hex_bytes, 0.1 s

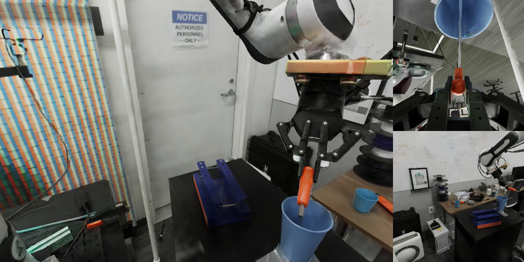R 188 208 275, -33 72 -61, 85 -6 -53, 18. Camera 446, -1 41 91, 100 2 0

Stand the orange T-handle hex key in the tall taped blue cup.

8327FE834800800800FFF
